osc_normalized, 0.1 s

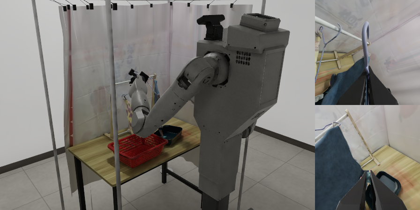R 602 -192 341, 91 -17 -39, -34 -83 -45, 10. L 718 -13 492, 60 -78 -15, -37 -44 82, 4. Base. Camera -844 1182 1005, 72 -61 -34, -64 -76 0

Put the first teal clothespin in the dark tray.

[-0.018, 0.003, -0.084, -0.003, 0.035, 0.007, 1.00, 0.000, 0.000, 0.000, 0.000, 0.000, 0.000, 1.00, 0.000, 0.000, 0.000]
